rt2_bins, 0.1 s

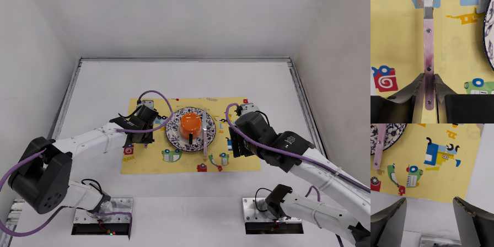R 192 -189 162, 61 10 -78, 22 -98 5, 59. L 269 165 62, 53 0 -85, -2 -100 -2, 12. Camera -111 12 851, 49 0 -87, 0 -100 0

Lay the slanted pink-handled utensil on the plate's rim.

0 128 127 130 127 130 128 87 127 115 129 128 128 127 255
